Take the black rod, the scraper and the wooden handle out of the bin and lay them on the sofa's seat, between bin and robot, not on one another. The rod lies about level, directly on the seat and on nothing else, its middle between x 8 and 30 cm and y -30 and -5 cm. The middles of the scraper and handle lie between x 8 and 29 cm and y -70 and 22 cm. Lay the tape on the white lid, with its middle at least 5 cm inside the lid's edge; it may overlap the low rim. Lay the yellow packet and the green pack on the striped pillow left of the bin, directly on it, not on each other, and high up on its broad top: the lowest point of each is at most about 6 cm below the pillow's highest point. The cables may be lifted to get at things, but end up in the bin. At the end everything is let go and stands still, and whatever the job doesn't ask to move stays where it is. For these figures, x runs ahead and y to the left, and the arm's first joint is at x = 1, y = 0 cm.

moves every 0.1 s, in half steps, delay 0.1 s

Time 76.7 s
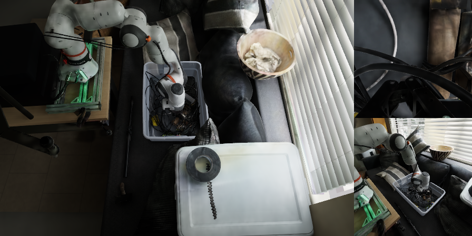C564 R500862430498600501576502435055e452702465

R509528492
R509526492
R509526492
R508524494
R506520495
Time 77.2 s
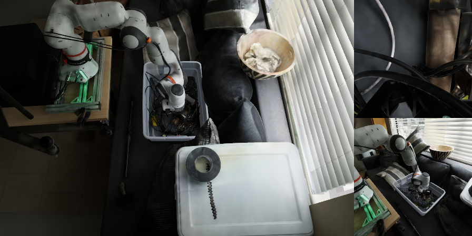C564 R501864430499600501576501435055e452704464

R503512497
R503504500
R501496502
R501494502
R498492501
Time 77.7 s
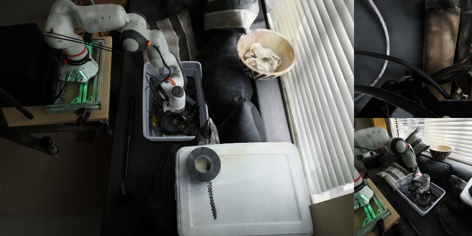C564 R501867429499600501576501435055e452707463

R497494503
R497494503
R497494503
R497494503
R497494503
R497494503
R497494503498500501460
R497494503498500501460
R496494501498498501460
